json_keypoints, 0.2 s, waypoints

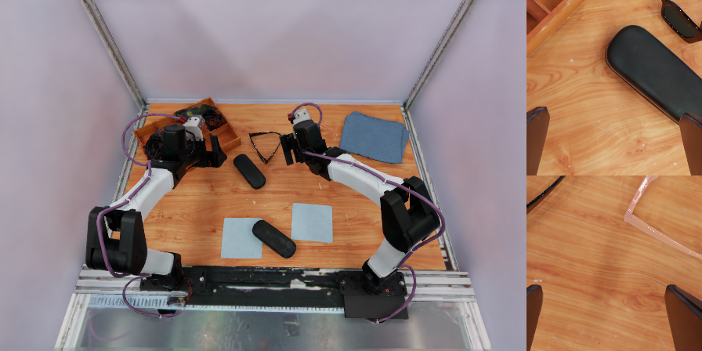R 408 -90 143, 79 17 -59, 31 -94 14, 78. L 377 202 148, 74 -40 -54, -27 -91 31, 84. Camera -166 12 957, 50 2 -87, 2 -100 -1
{"right": {"points": [313.6, -110.7, 213.9, 393.0, -44.3, 135.9, 423.3, -136.5, 149.7]}, "left": {"points": [288.7, 250.5, 212.5, 363.2, 154.5, 164.0, 391.5, 249.4, 131.6]}}

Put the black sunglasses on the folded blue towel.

{"right": {"points": [323.5, -82.3, 226.4, 399.9, -13.6, 147.4, 432.1, -105.1, 159.4]}, "left": {"points": [302.0, 246.0, 225.8, 364.8, 141.9, 178.1, 397.2, 230.9, 137.8]}}
